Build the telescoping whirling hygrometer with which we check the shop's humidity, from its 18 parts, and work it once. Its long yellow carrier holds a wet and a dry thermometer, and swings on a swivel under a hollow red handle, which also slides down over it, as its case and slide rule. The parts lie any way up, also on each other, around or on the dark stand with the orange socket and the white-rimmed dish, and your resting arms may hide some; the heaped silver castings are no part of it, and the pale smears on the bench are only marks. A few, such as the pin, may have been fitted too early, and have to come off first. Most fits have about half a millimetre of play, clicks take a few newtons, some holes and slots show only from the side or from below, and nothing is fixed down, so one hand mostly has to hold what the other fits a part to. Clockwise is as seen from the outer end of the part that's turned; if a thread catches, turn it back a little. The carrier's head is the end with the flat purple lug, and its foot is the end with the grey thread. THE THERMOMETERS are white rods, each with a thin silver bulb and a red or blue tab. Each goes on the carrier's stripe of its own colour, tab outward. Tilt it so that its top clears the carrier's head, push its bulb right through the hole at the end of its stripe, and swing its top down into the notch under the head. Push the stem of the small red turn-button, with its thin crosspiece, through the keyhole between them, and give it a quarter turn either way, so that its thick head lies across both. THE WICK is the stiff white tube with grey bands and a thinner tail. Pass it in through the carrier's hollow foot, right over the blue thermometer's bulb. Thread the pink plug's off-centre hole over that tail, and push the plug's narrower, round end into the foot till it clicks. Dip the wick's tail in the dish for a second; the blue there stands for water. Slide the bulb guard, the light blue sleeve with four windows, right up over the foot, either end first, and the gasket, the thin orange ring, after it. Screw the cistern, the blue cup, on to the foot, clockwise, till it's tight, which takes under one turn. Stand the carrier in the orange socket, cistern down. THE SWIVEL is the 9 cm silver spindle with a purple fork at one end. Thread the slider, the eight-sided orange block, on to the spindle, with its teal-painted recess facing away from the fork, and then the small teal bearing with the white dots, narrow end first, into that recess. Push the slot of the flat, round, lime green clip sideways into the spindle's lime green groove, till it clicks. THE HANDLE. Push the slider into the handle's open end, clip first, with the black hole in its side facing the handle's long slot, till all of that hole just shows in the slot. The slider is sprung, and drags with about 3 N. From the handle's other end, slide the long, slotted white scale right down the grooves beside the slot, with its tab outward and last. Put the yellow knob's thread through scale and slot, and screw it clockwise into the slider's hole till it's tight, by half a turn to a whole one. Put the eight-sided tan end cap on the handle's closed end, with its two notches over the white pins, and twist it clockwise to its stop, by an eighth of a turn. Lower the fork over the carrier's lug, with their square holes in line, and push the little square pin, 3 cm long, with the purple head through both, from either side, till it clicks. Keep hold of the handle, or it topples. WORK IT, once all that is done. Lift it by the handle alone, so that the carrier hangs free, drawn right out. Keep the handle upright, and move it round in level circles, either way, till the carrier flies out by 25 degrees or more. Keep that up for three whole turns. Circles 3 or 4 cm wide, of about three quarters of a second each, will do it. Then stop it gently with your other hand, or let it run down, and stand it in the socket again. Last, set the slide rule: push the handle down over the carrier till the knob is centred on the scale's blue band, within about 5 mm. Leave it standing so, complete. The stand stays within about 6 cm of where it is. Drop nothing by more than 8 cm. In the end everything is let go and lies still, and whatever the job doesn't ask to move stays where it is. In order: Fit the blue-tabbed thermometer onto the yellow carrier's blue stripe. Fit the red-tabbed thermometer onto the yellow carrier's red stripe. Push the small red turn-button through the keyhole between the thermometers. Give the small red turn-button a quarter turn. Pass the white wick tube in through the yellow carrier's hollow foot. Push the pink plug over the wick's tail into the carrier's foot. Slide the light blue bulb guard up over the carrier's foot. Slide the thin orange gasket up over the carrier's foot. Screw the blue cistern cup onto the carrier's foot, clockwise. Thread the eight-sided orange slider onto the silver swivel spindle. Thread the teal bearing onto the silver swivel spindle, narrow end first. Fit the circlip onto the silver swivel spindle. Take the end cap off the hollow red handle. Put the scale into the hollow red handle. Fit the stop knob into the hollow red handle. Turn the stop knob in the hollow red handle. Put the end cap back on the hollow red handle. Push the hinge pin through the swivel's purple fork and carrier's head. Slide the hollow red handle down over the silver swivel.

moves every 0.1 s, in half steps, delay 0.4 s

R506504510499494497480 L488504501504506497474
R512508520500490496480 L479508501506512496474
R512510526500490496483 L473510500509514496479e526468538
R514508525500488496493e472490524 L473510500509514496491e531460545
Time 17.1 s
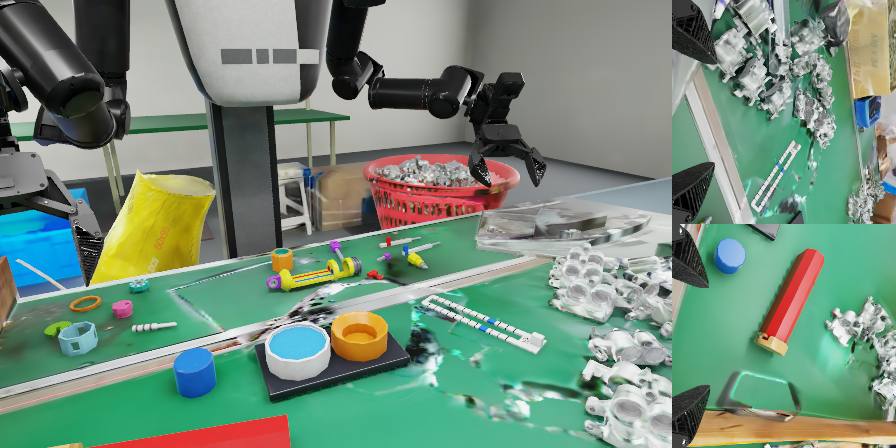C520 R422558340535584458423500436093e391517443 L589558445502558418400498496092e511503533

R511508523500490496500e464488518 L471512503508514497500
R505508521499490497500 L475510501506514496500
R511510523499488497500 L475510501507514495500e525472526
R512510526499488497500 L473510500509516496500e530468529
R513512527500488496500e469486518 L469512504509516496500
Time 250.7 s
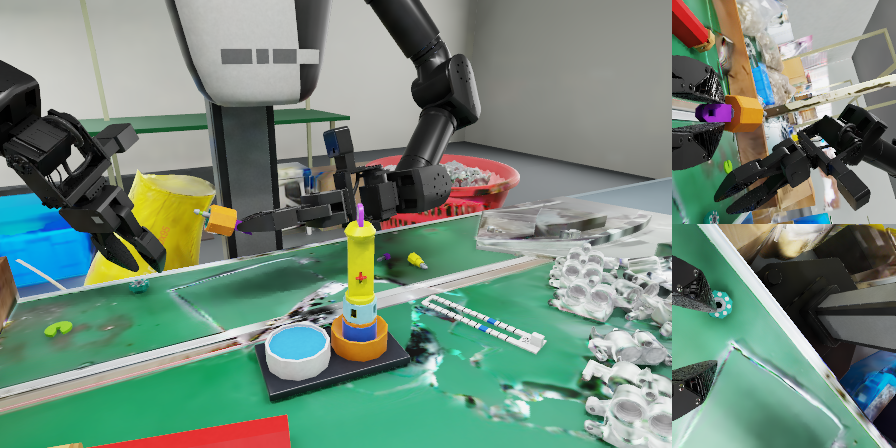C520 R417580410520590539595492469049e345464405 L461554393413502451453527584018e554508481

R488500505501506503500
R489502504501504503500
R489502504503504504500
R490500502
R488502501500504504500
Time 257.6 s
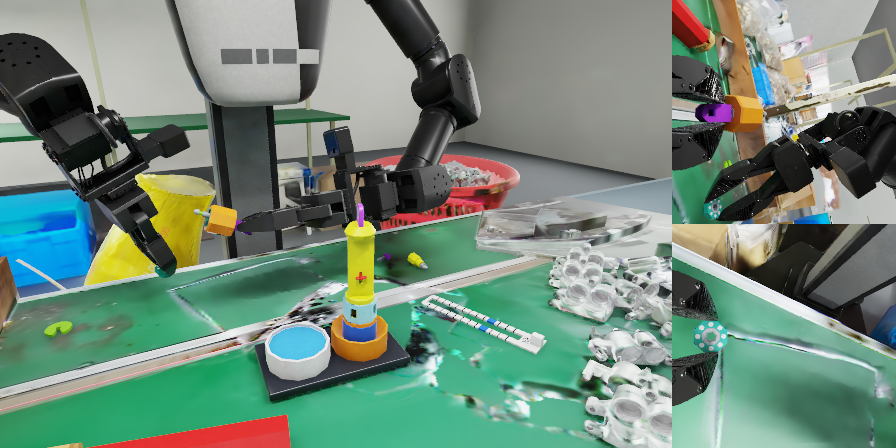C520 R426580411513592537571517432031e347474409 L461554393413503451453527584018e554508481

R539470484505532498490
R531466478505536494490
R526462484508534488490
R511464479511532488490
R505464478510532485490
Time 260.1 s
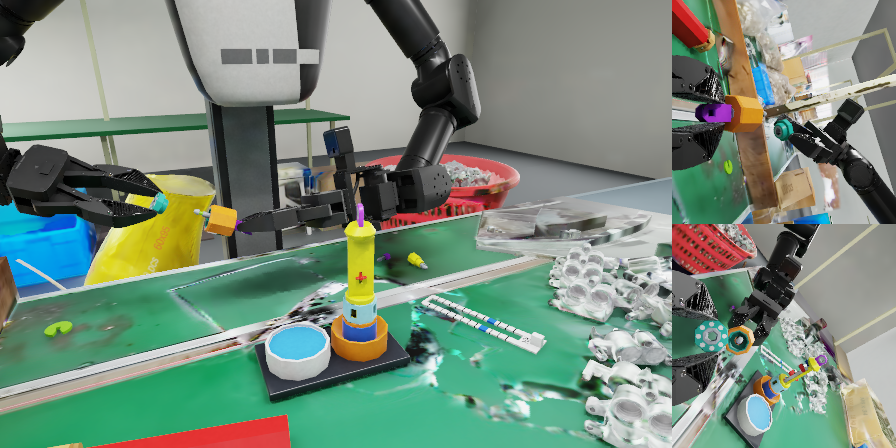C520 R437543388595526515499554416031e346483448 L461554393413503451453527584018e554508481

R510500498
R510502498501502498490
R512502499501502498490
R511502501
R511502501502502496490
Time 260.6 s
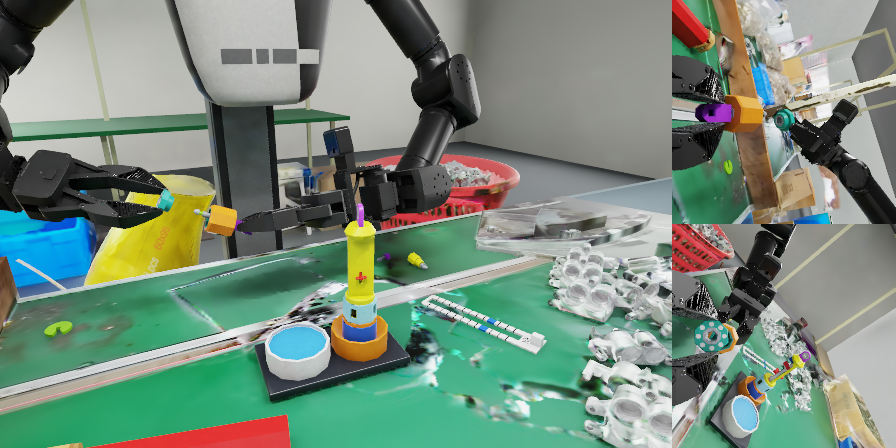C520 R440542387598519511498557418031e348486449 L461554393413503451453527584018e554508481

R509502500
R509502500
R509502500501502498490
R509502500
R509502500
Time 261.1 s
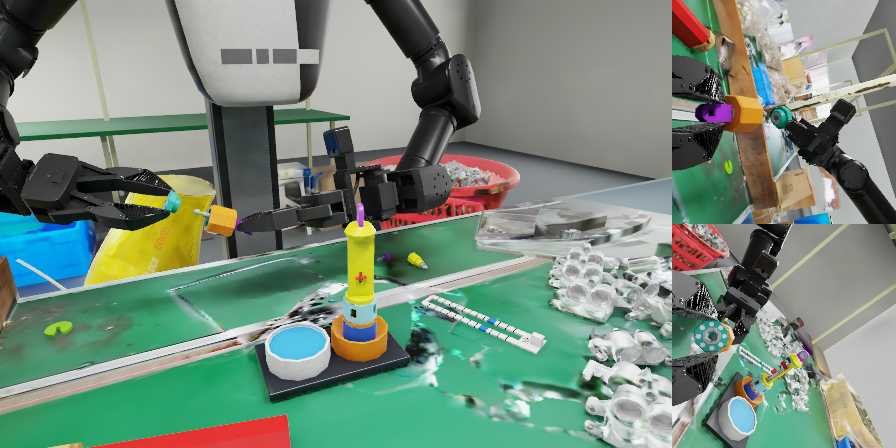C520 R442543387598517510498558419031e349488450 L461554393413503451453527584018e554508481

R509502500501502498490
R510502503e510512507
R511502501501502498490
R507500499
hold
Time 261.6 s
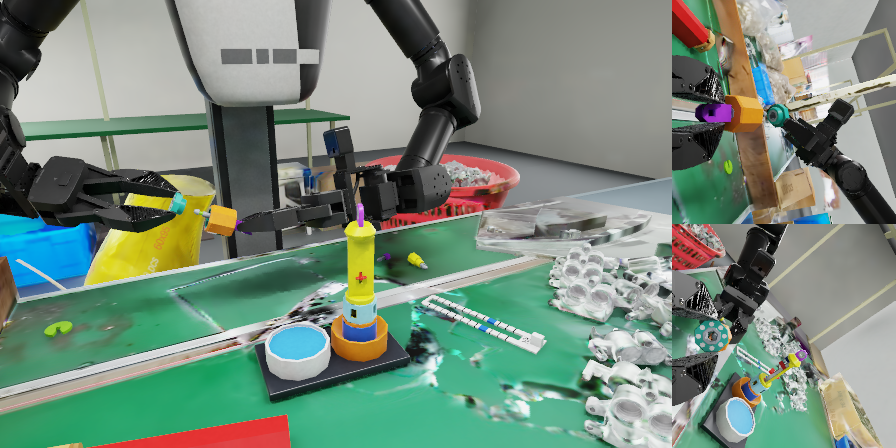C520 R444543387598516509498558419031e350489450 L461554393413503451453527584018e554508481

hold
hold
hold
R506502501
R513506502501500498490
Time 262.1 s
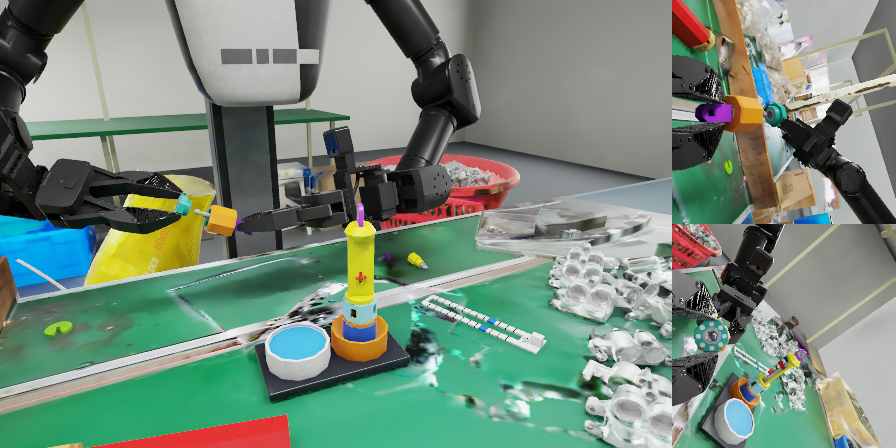C520 R445544387599515508498559419031e352491451 L461554393413503451453527584018e554508481

R510504503
R510504503
R510506503
R512506504
R510506503
R510504503
R509504504
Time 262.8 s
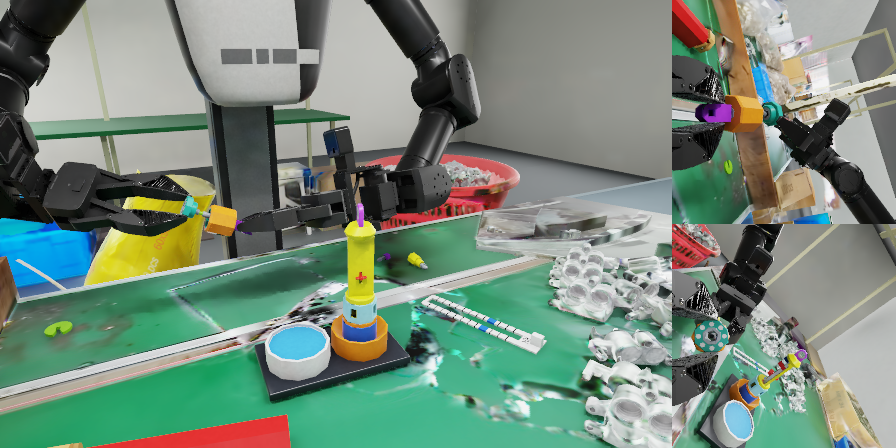C520 R448545388599514508498559419031e353492451 L461554393413503451453527584018e554508481

R507504504
R508504502
R508504502
R507504504
R507504504
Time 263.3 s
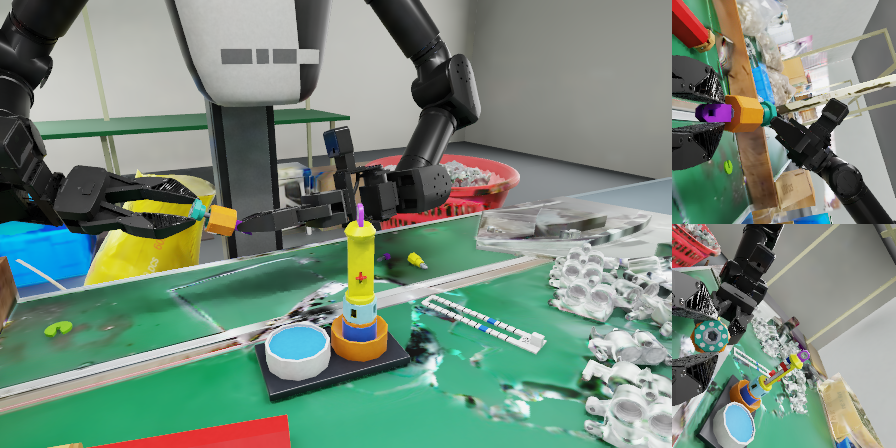C520 R450546389599514508498559419031e354493451 L461554393413503451453527584018e554508481

R508504502
R508504502
R507504504
R507504504
R508504502
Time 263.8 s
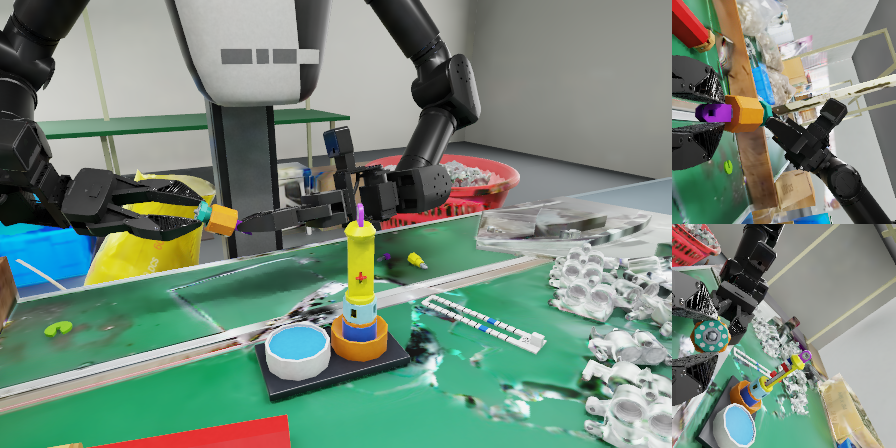C520 R452547389599514508498559419031e355494451 L461554393413503451453527584018e554508481

R504502500
hold
hold
hold
hold
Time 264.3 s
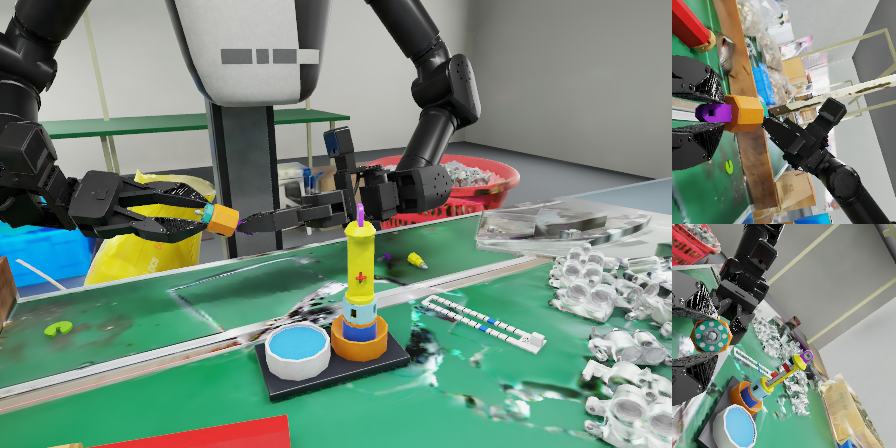C520 R453548390599514508498559419031e355495451 L461554393413503451453527584018e554508481

R502500501500498500514
R502500501500498500509
R501500503500500500507
hold
hold
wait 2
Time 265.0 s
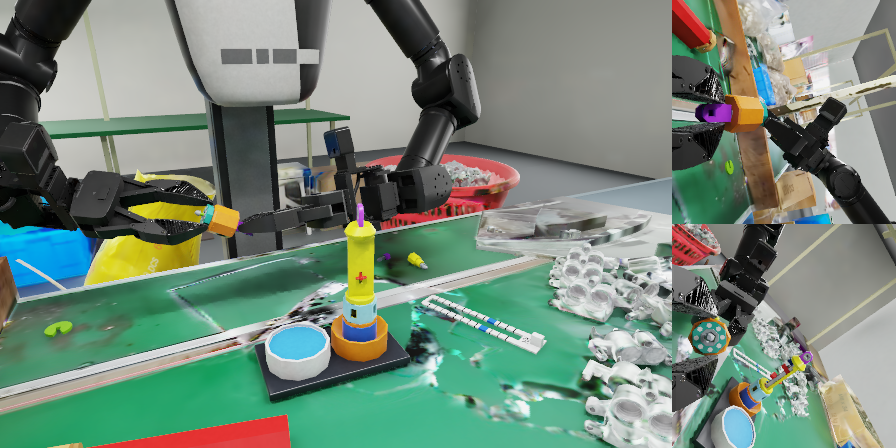C520 R454548390599514508498559419039e356495451 L461554393413503451453527584018e554508481

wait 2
R487498500
R476496499
R479498496
R478502495501502503500
R473502495500502504500
R469504495501502507500
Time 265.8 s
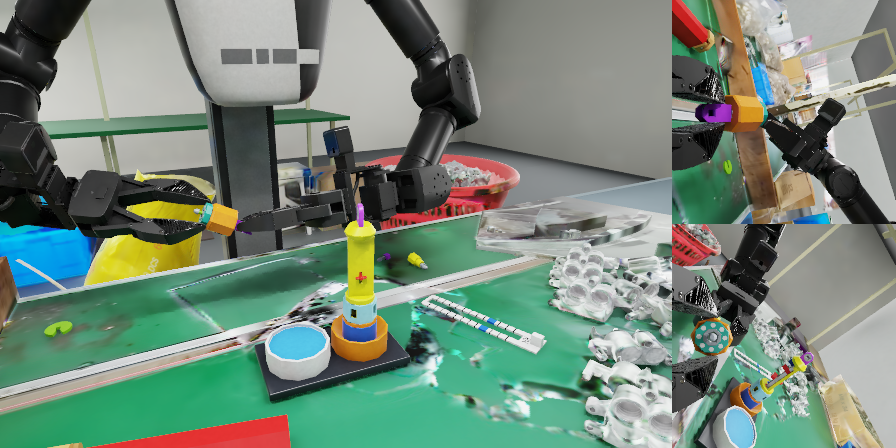C520 R451548390599514508498559419039e355494452 L461553393413502451453527584018e554508481

R469502495499502506500
R473502495
R475508496501504507505 L503500490496500500490
R473516495502508514505 L501498480491498500490
R472516497501508516500 L498492472487498498490
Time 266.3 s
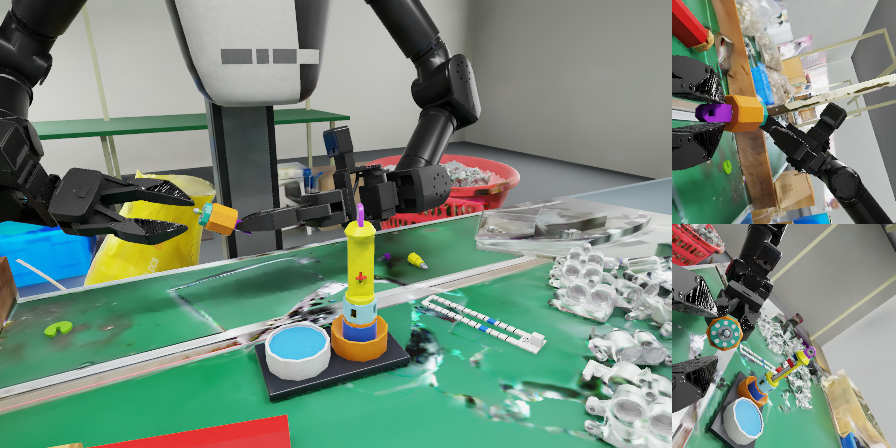C520 R445548389598518507495559419039e352491453 L461553393413502451453527584018e554508481

R472514497500506513500 L498488472487498498490
R477512497501506512500 L502490474489498499490
R477514497500506513500 L499492475489498499490
R476516499501506516500 L500492473488496501490
R474516498501508516500e497486519 L499488470488496501490
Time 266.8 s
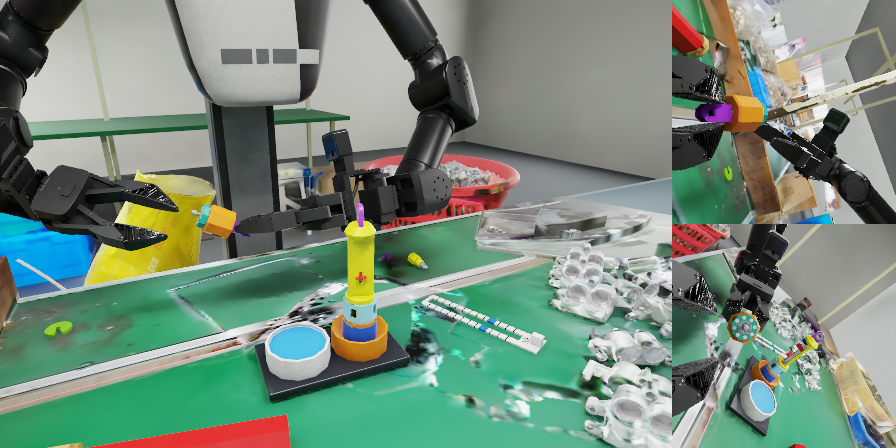C520 R439551389596527502485558420044e350486456 L461553390413500450453533582018e552509478

R474514498499508515500e501488521 L499492470489498499490
R479512496501506512500 L501490476489498499490
R479512496501506512505 L501494485494498499490
R476514495500508513505 L501496494
R474516498499508515500 L500496496
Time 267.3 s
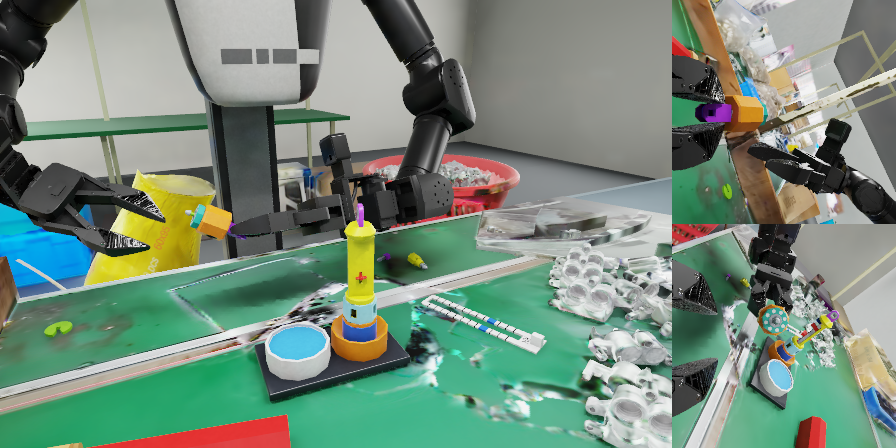C520 R433555388592540496472556422044e348482459 L461552384414496449452541578018e548511474

R474516498501508516500 L500496496
R480512499501506512500 L500496496
R479512496501506512500 L500496496
R475516496500508513500
R475516496499508515500
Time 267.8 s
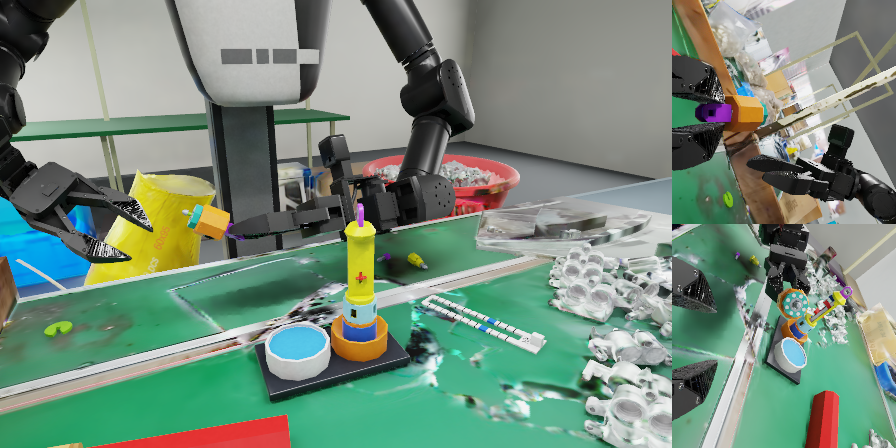C520 R427560388585551490460552424048e348479462 L461551383414495449452543576018e547511472

R474516498501508516500
R480510499501506512500
R480512499501506512500
R477516497500506513500
R475514496499506515500
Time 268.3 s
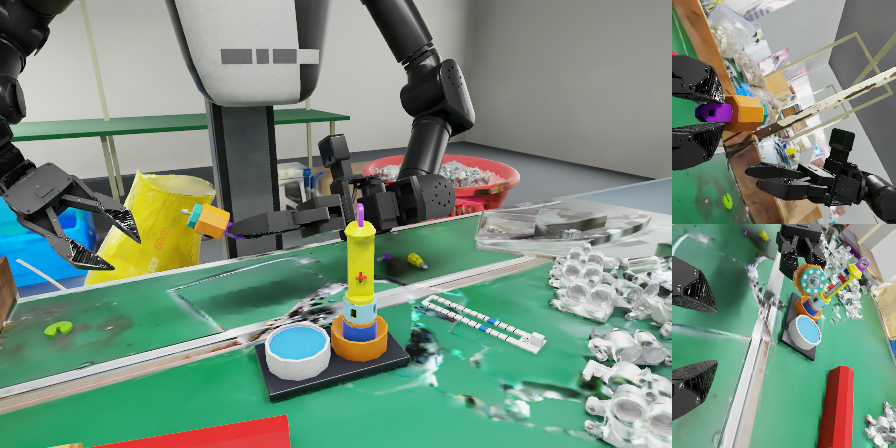C520 R421563387578561485449547427048e347477465 L461551382414495449452544576018e547511472

R474516498501508516500e506502514
R481512497501506512500e509504513
R483510494499506511500
R477512493500508513500
R475514496500508513500
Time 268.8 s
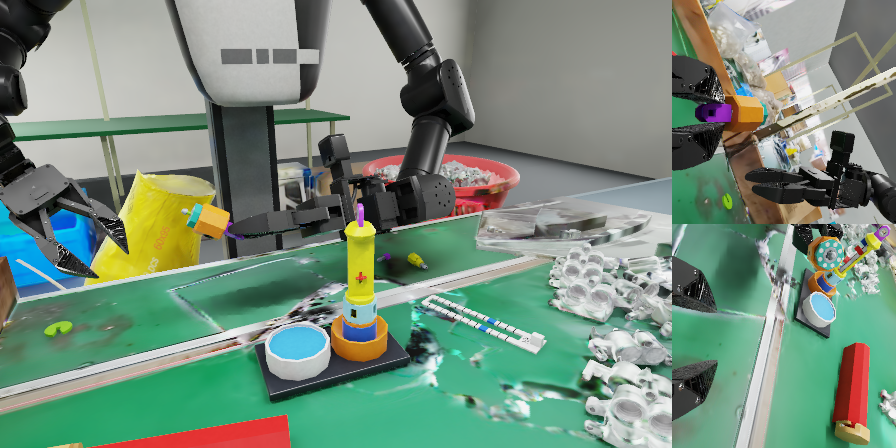C520 R415568387568571482440540431048e347475467 L461551382414495449452544576018e547511472

R475514496499508515500
R480512499501506512500
R481510497501506512500
R476514495500508513500
R478514495500508513500
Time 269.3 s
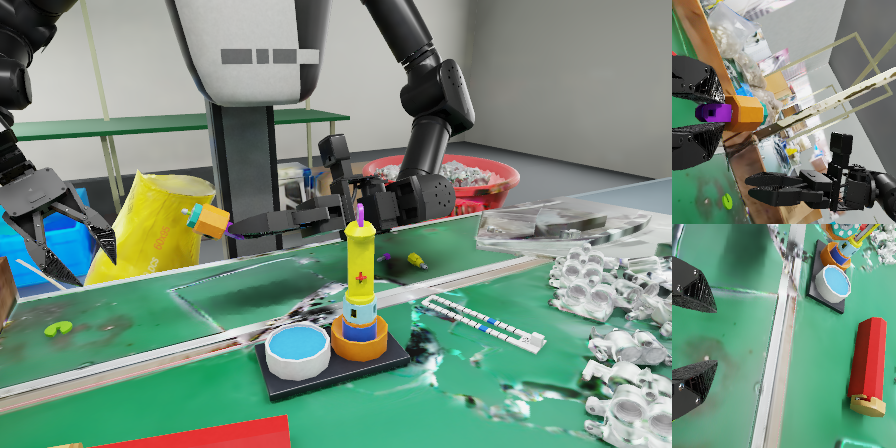C520 R409571386558578477431532435048e349476469 L461551382414495449452544576018e547511472

R477516497499508515500
R484512496499506511500
R486510497500504509500
R481512497501506512500
R483512498501506512500
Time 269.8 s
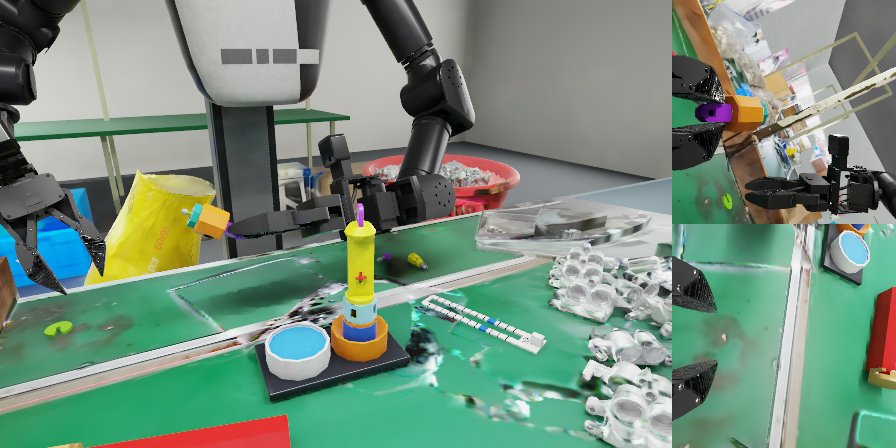C520 R403575385546585474423523440048e349476470 L461551382414495449452544576018e547511472

R487510495500504509500
R487510495500504509500
R487508498500504509500e512514504
R494506499499504506500
R495506497500504504500
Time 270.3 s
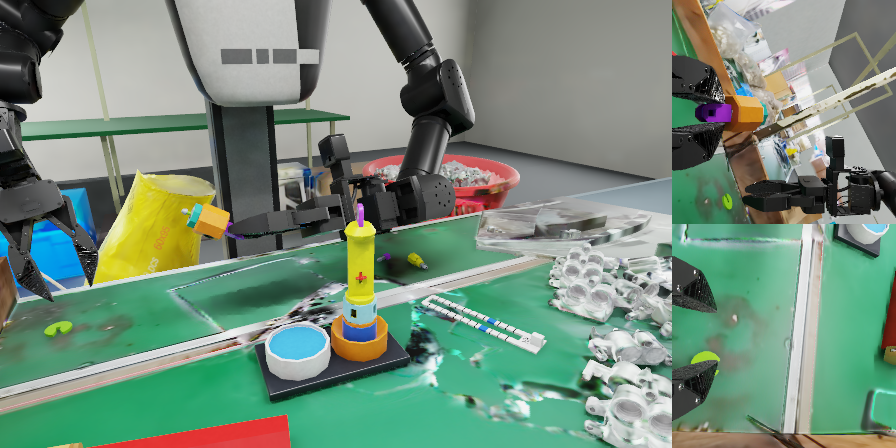C520 R398578385536589473419516444048e351478470 L461551382414495449452544576018e547511472

R492506498500504504500
R491506496499504506500
R492506498501502507500
R496504498
R495504497498502504500
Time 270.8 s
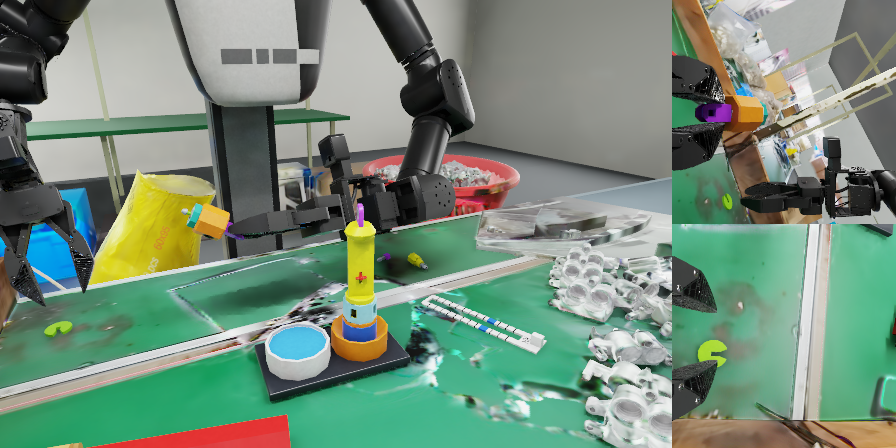C520 R395580385530591472416511447048e352481471 L461551382414495449452544576018e547511472

R492506498500502504500
R494506499500502504500
R495504497500502504500
R494506499500504504500
R495504497
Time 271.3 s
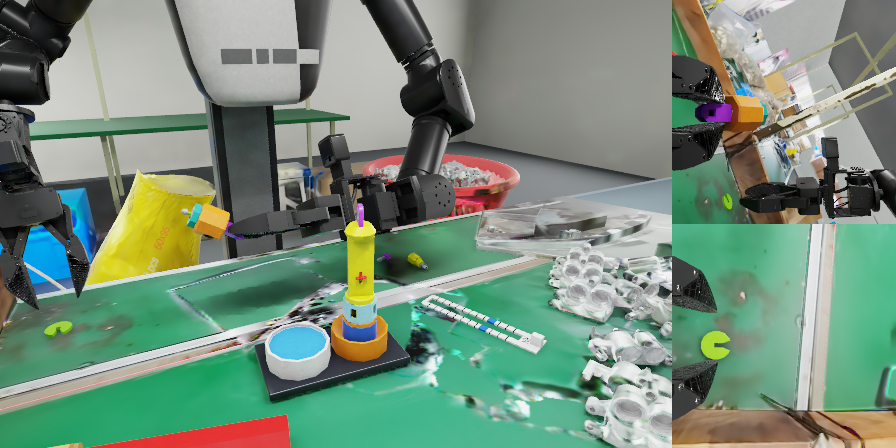C520 R393581385525593471415507449048e353482471 L461551382414495449452544576018e547511472

R496504500501502503500
R491506500502502505500
R494506499500502504500
hold
hold
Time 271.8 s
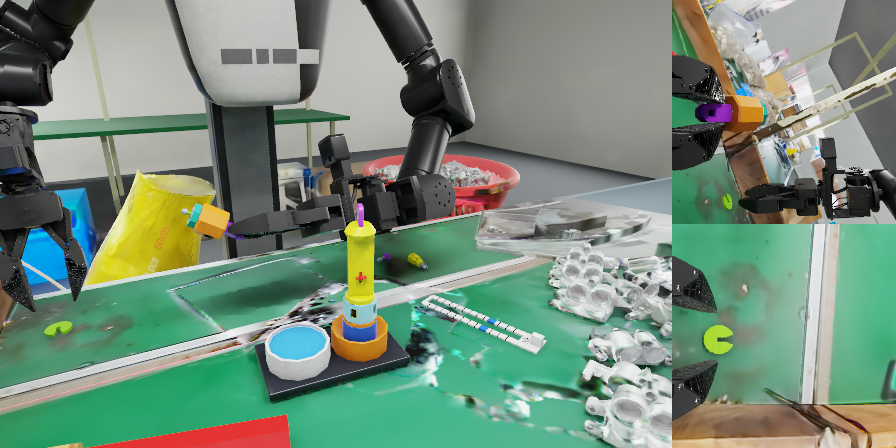C520 R391582384520593471413504450048e354483471 L461551382414495449452544576018e547511472

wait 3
R501506498
R502512496
R502516496
R502514496502500501500
R501512498
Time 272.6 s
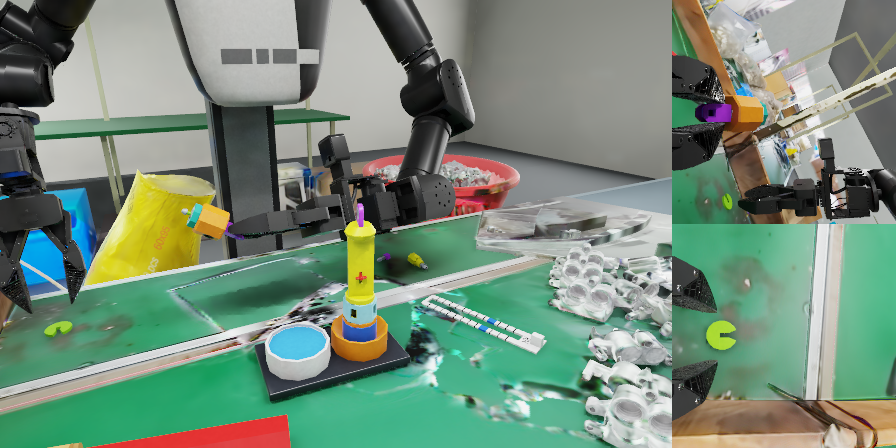C520 R390584384518594471413502451048e355484470 L461551382414495449452544576018e547511472

R502510496
R501510498
R501508498
R501506498
R499508497
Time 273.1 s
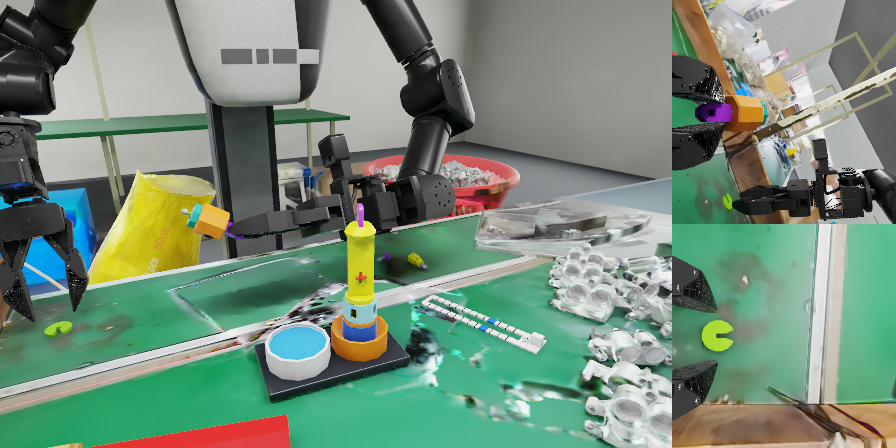C520 R391587384518594471413502452048e355486469 L461551382414495449452544576018e547511472

R499508497
R501508498
R502508496
R500508496
R499508497
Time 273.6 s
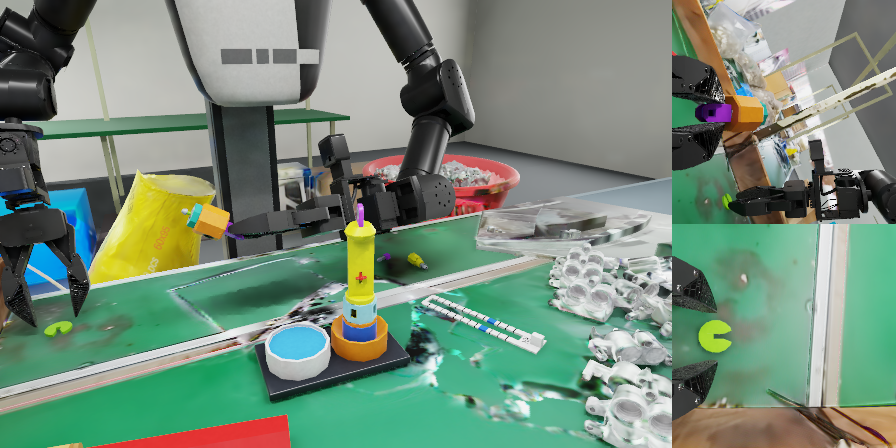C520 R391589384518594471413502452048e355487468 L461551382414495449452544576018e547511472

R499508497
R499508497
R499504497499500502494
R500502500499500502494
R502500501500500500495
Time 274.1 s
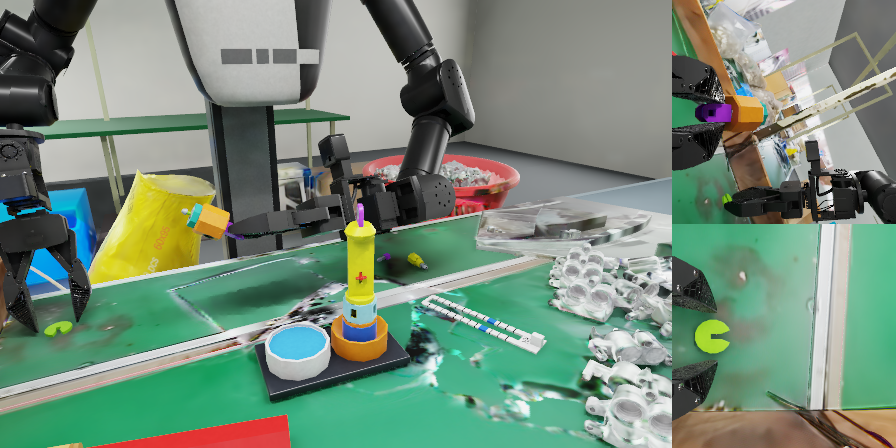C520 R391591383518594471413502452048e356488467 L461551382414495449452544576018e547511472

hold
hold
hold
hold
R502500501500500500476
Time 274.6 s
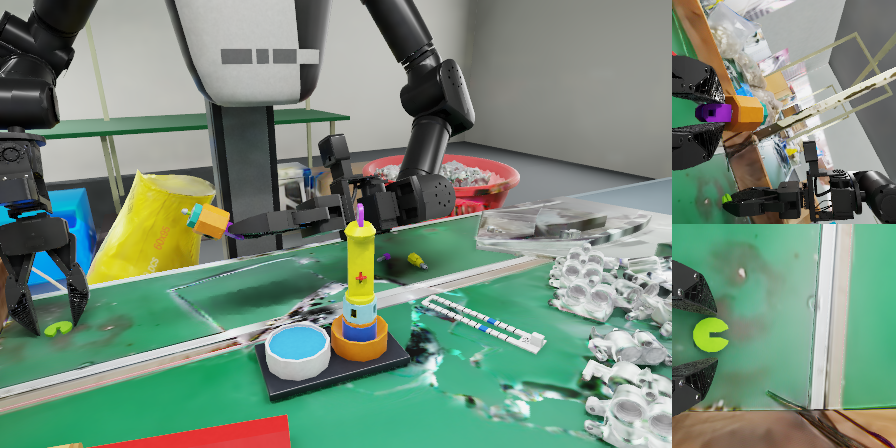C520 R391592383517594471412501452043e356488467 L461551382414495449452544576018e547511472

R500500500500500500476
R499500502500500500482
R497500501500502500484
R497500501500500500484
R496498498500500500484
R496498498
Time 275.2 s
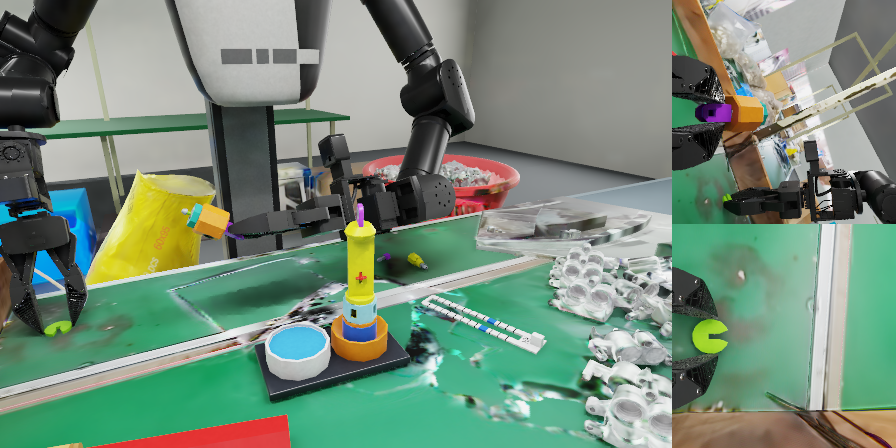C520 R392591383518594471413501452035e356488467 L461551382414495449452544576018e547511472

R496500498
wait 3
R502472501501500498490
R508444502500498496490
R528426503500496482490
R546426512503494472490
R546430514502492470490
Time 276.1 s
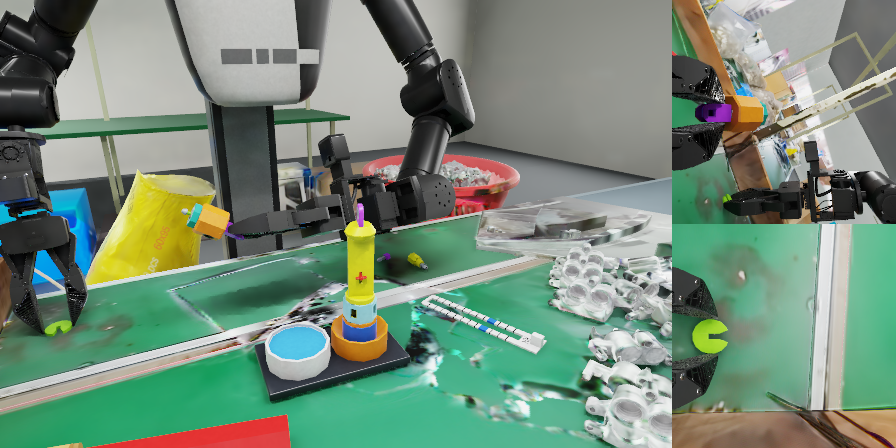C520 R392591383518594471412502452035e356487468 L461551382414495449452544576018e547511472

R551432514503492468490
R549440518503492468490e503484521
R553442515503492468490e505490521
R552452517503494468490
R554454514501492467490
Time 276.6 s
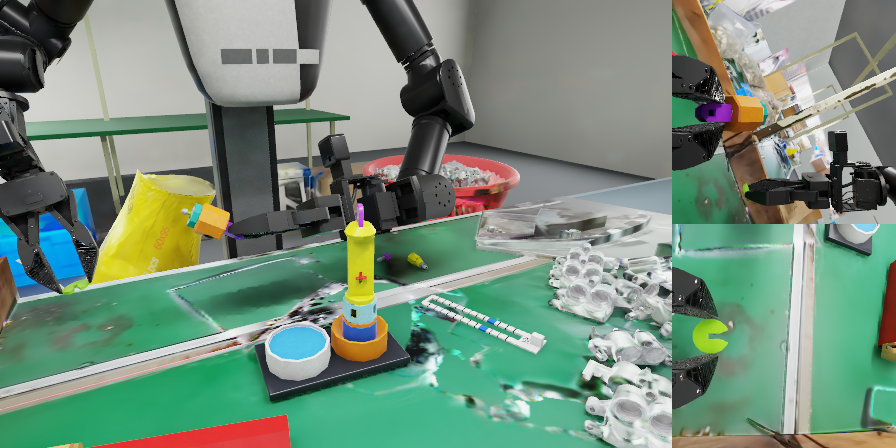C520 R404571386542587476419525447035e353481471 L461551382414495449452544576018e547511472

R551464519505492469490
R551468514505492469490
R541478507504494475490
R530486502503496481490
R527488500502496483490
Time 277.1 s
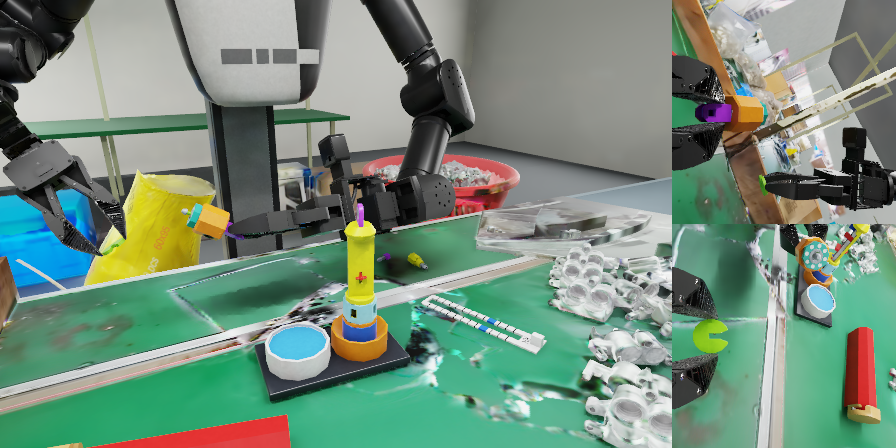C520 R417559390566572481433547442035e353478474 L461551382414495449452544576018e547511472

R527488500501496485490
R520492501501496489490
R521492499502496487490
R525490495503496486490e508522488
R528490494502496483490e511526488
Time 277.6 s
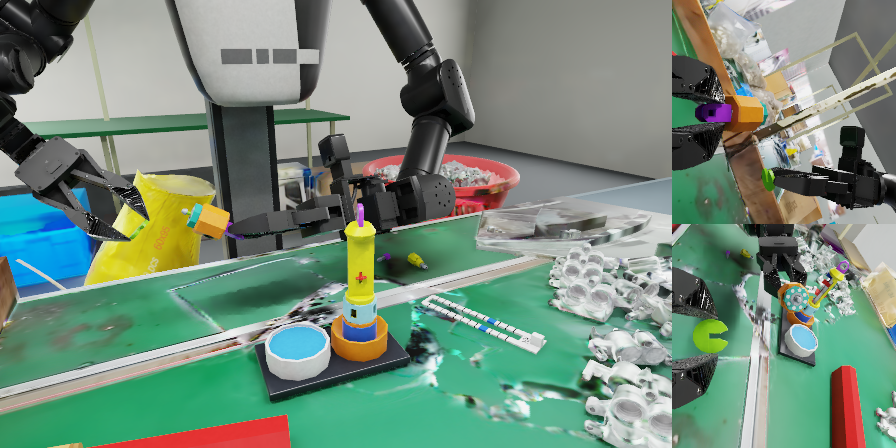C520 R427554392581557487448561440035e353481472 L461551382414495449452544576018e547511472

R529488492502496483490
R518494496501498489490
R518494496500498491490
R521494495501498489490
R521492493502498487490
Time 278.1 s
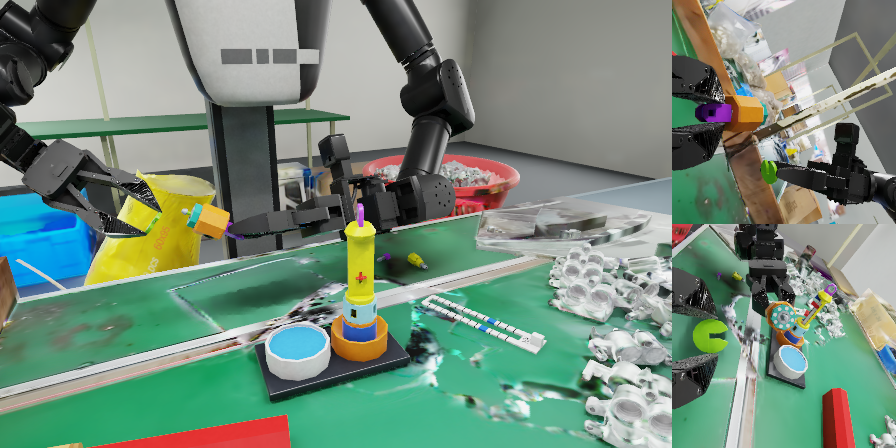C520 R433551391588546491458568439035e355485469 L461551382414495449452544576018e547511472

R519492494501496489490
R516492495502496492490
R516492495502498492490
R513496496502498492490
R512496495
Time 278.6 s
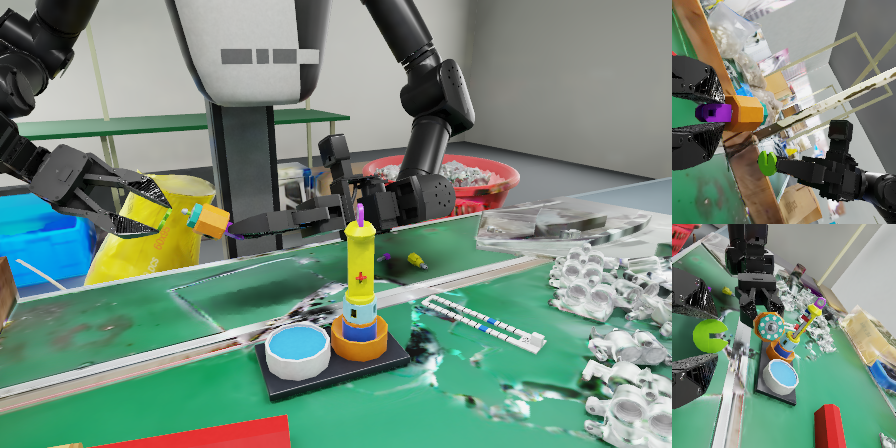C520 R438549389592538493466572439035e356488466 L461551382414495449452544576018e547511472

R511496492
R510496494
R510494494499500497490
R509494496
R507496495
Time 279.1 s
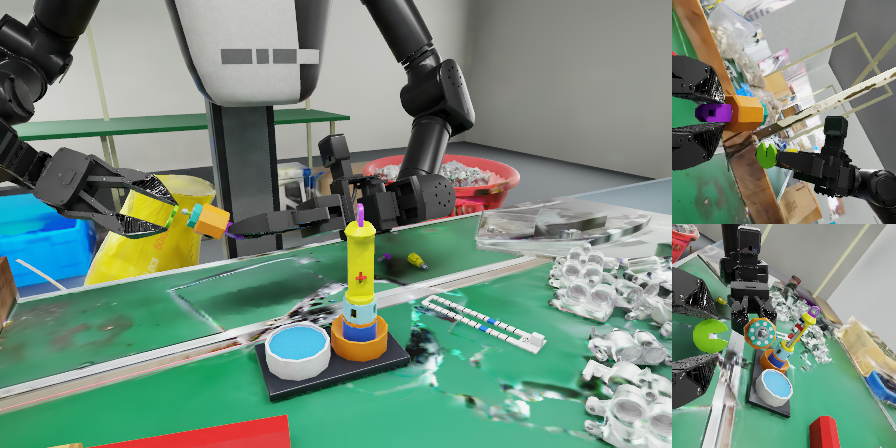C520 R440548388594534495470574440035e356491463 L461551382414495449452544576018e547511472

R507496495
R509496496501498498490
R509496496
R507496495499500497490
R507496495
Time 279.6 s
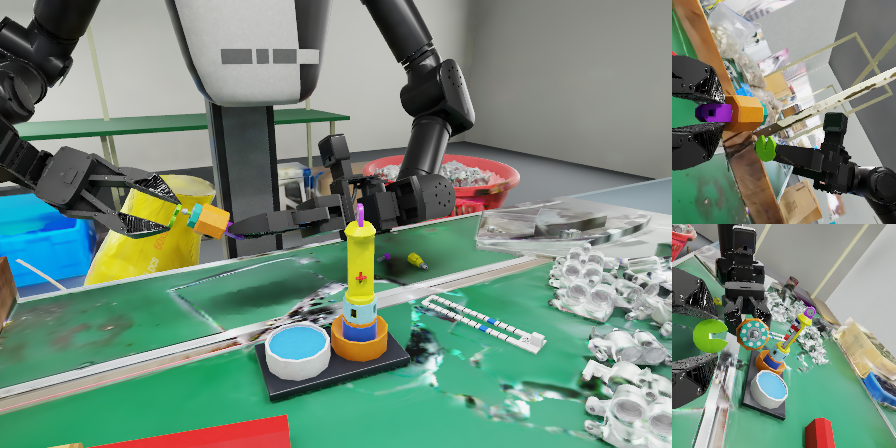C520 R442547387594533495471574439035e357492462 L461551382414495449452544576018e547511472

R509496496501500498490
R509496496
R506498496
hold
hold
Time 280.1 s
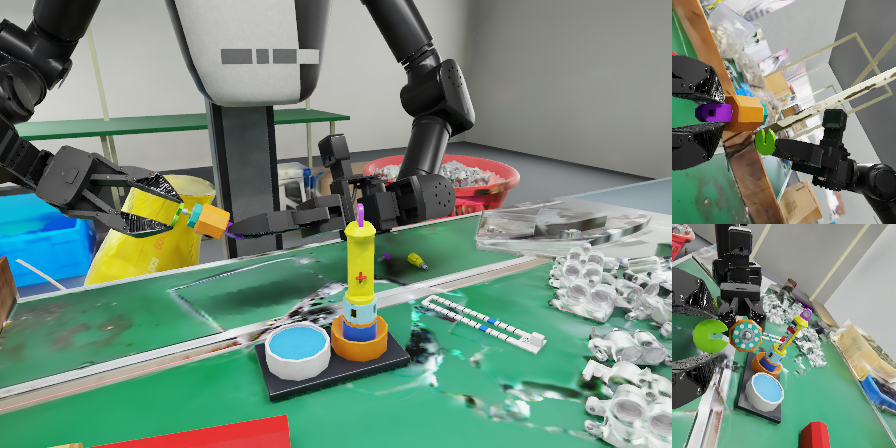C520 R444546385595532495472574439035e357493461 L461551382414495449452544576018e547511472

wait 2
R506500496
R513500493500498500490
R513500493
R509498491
R509496491
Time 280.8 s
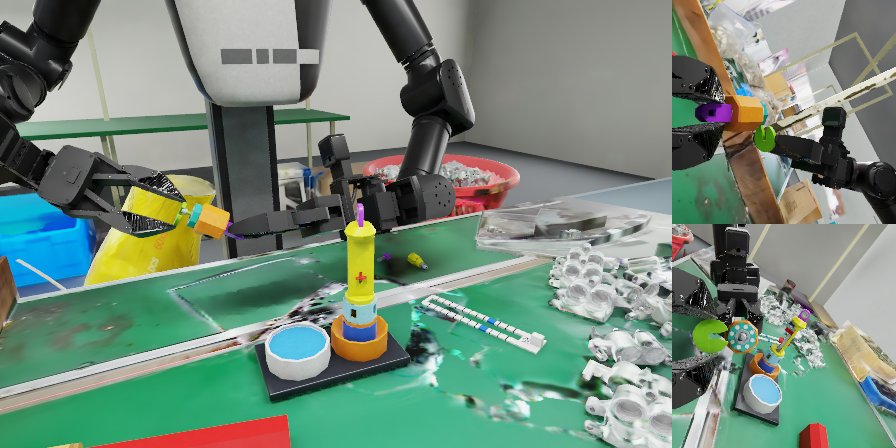C520 R445546385595531496472575439035e357494460 L461551382414495449452544576018e547511472

R510494489
R508496493
R505496494
R505496494
R504496493
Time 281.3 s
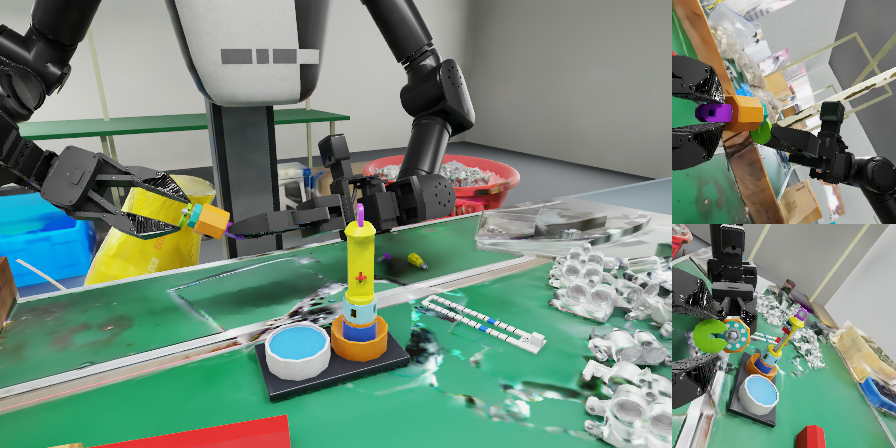C520 R447546383595531496473575439035e358495457 L461551382414495449452544576018e547511472

R504496493
R505496494
R504494493
R504494493
R504494491
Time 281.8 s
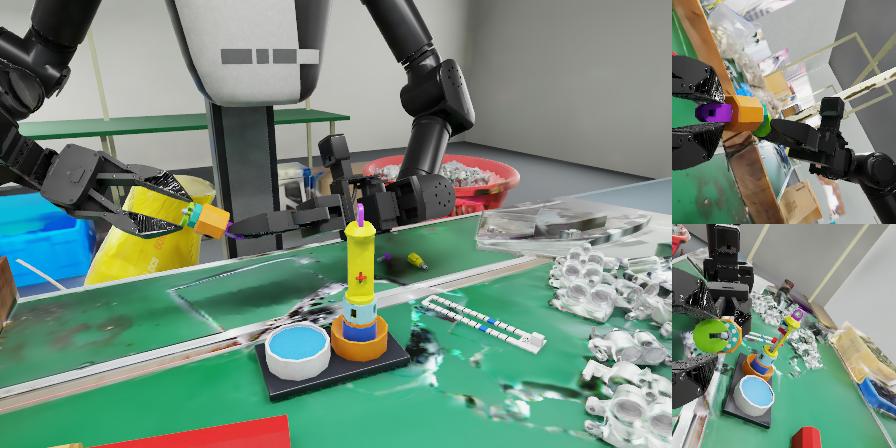C520 R449545381595531497473575439035e358496455 L461551382414495449452544576018e547511472

R504496493
R504496493
R504496493 L498502504
R504494491 L498502504
R504494491 L498502504
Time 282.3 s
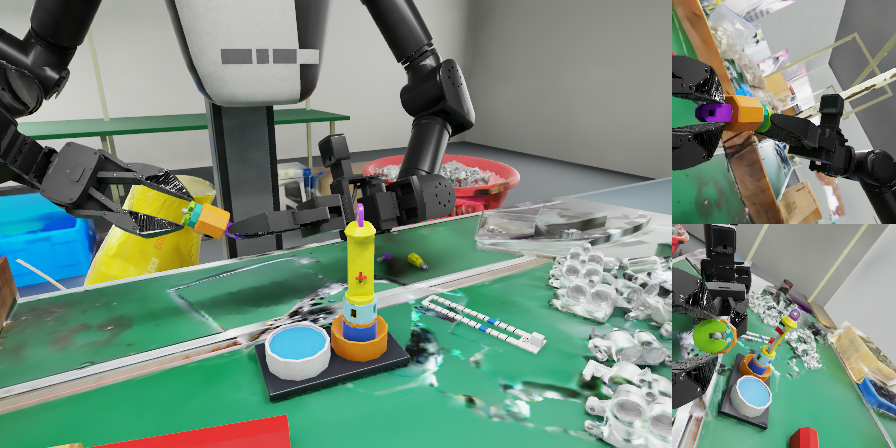C520 R450544380595531497473575439035e359497454 L461551382415494448451543576018e547511472

R504494493 L498502504
R503496495
R502496496
R502496496
R502496496
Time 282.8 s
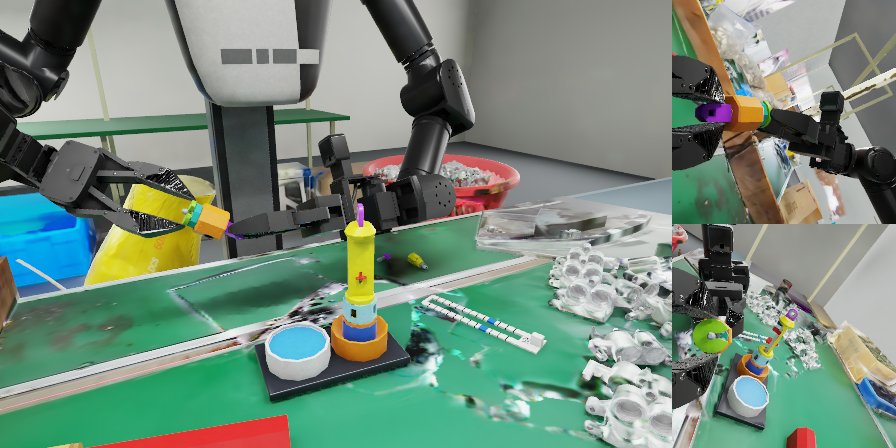C520 R450544379595532497473575439035e359498453 L461551382415495448451544576018e547511472

R502496496
R502496496
R502496496
R502496496
R502496496498500499514
R502496496498500499509
R501498498500500500507
L505496494
L505496494
L504496493
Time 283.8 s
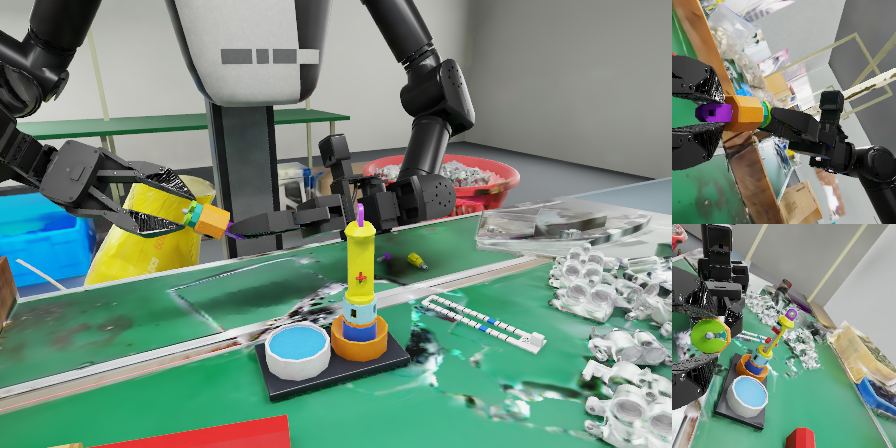C520 R451543378595531496473574439042e359498453 L460551383414495449453544576018e547511472

L503498495
R497500501 L502498496
hold
R488496501
R479492503
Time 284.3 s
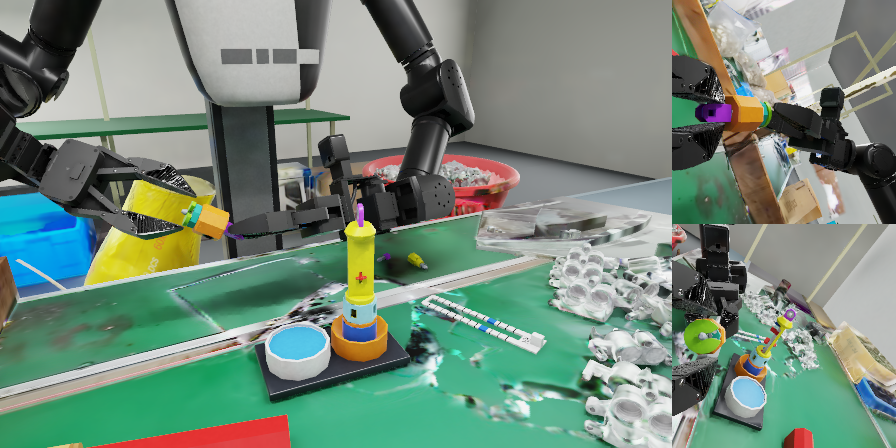C520 R451543378595531497473575439043e359498452 L461551383414495449452543576018e547511472

R478494500
R487488494501504498500
R494480486502508496500
R494476481504510497500
R494474481504510497500
